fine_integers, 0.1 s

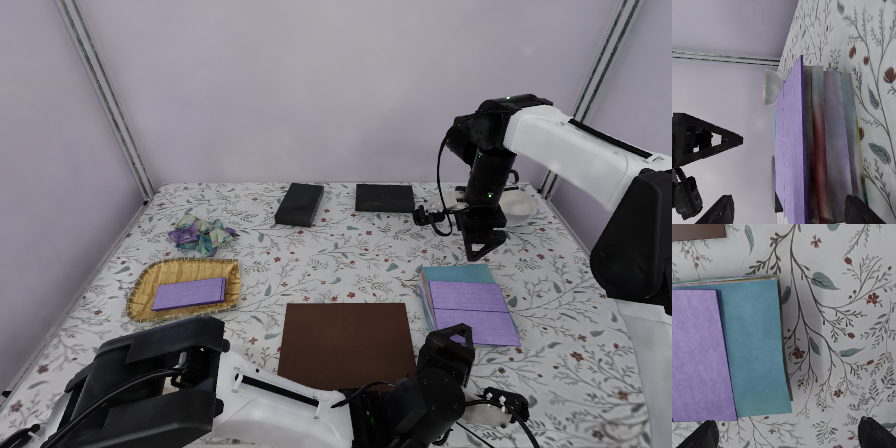R 413 -245 129, 1 1 -100, 100 -2 1, 79. L 220 -197 77, 79 -59 -17, -21 1 -98, 62. Camera -81 -20 578, 77 4 -64, 4 -100 -1
41290,-24511,12865,-22421,-21982,-187,7883,22039,-19713,7740,-10310,18085,-16057,6154

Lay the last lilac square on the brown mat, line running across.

41328,-24681,12578,-22394,-21957,-10,7974,23462,-20283,7155,-10260,18282,-15861,6206
